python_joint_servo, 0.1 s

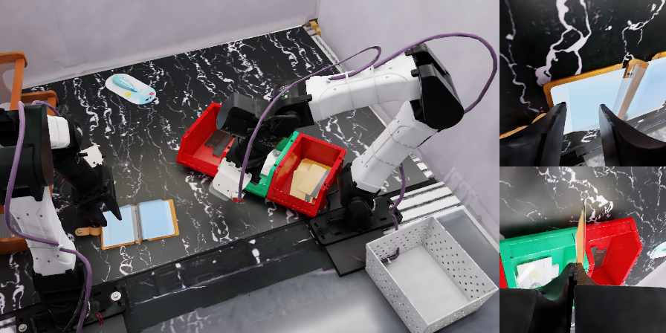R joints 70 65 48 -46 5 -73, 142 -72 138, 25 40 -88, 56 68 47, 0. L joints -13 94 48 -43 19 -5, 204 198 21, -5 -33 -94, -10 -94 33, 31. Camera -579 169 964, 63 -24 -74, -36 -93 0
right.servo_j([1.216, 1.134, 0.839, -0.794, 0.079, -1.274])
right.gripper.move(0.000)
left.servo_j([-0.221, 1.635, 0.835, -0.753, 0.340, -0.094])
left.gripper.move(0.031)

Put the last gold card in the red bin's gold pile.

right.servo_j([1.160, 1.025, 0.861, -0.960, 0.129, -1.170])
left.servo_j([-0.224, 1.685, 0.821, -0.698, 0.338, -0.103])
left.gripper.move(0.030)
